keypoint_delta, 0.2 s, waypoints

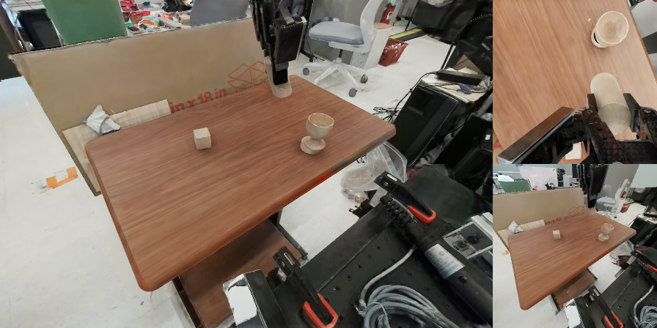R 50 154 363, 19 98 7, 25 3 -97, 32. Camera 318, 2 70 71, 100 -3 0

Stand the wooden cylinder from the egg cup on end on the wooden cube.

R434510516481505456466502517
